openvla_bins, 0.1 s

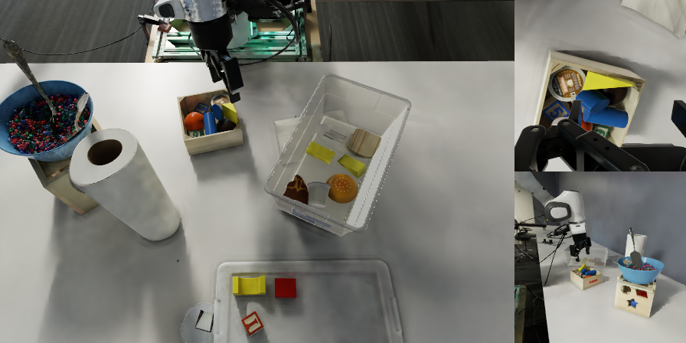R -67 -173 708, 13 65 75, 48 62 -62, 87. Camera 670, -1 -48 -88

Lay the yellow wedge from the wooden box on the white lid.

128 128 128 128 128 128 254
